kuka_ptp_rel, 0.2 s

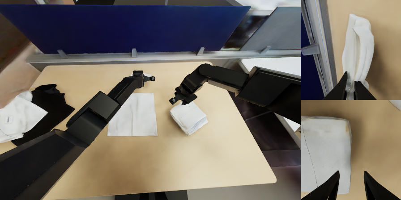R joints -57 35 79 -86 -29 68 54, 501 -166 105, 3 2 -100, 84 55 4, 40. L joints 35 -7 -39 62 -42 -30 -37, 716 90 78, 78 3 -62, -62 -2 -78, 9. Torso joints 40. Base. Camera 225 23 593, 50 -2 -87, -1 -100 2

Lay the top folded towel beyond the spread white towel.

R: GRIP(40.1)
L: PTP_REL {A1 -2.09, A2 -0.19, A3 0.00, A4 1.03, A5 0.65, A6 -0.62, A7 -0.67}
L: GRIP(0.0)
